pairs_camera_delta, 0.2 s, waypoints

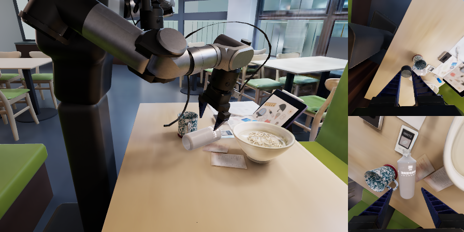R 132 24 867, -15 79 59, 53 57 -63, 82. L -78 -185 917, 0 92 39, 80 -23 55, 30. Camera 468, 0 -92 -39

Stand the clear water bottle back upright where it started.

R: position x=-1 y=+12 z=+6 rotation rx=+0.0 ry=+0.2 rz=+0.0 grip=+1 | L: position x=+0 y=+0 z=+0 grip=-30
